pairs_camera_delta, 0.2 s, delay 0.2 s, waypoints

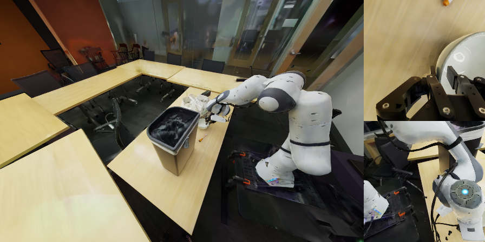R 271 30 1065, -27 67 69, -96 -21 -18, 22. Camera 828, -2 -70 -71

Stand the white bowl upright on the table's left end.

position x=+4 y=-2 z=-4 rotation rx=-0.5 ry=+0.2 rz=-0.1 grip=-21
